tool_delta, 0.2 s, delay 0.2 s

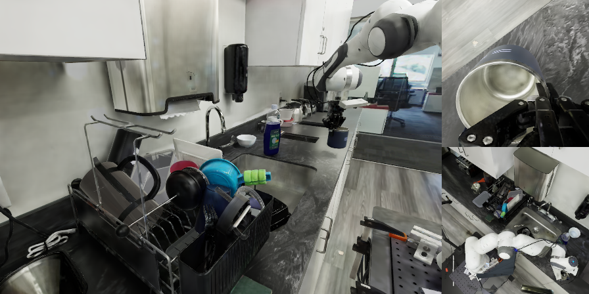R 561 311 1045, 3 100 1, -94 3 -34, 6. Camera 437, 0 34 94, 100 1 0

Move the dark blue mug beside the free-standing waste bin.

R482506548497500499494
